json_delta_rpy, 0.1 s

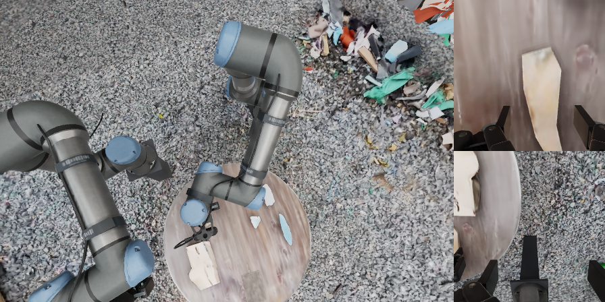R 454 -372 254, -21 1 -98, -6 -100 0, 87. L 332 -125 35, 0 0 -100, -7 -100 0, 65. Camera 358 -32 1057, -21 8 -97, 37 93 0

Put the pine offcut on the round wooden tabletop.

{"left": {"position": {"x": 0.1, "y": -0.1, "z": 23.6}, "grip": 1.00}}
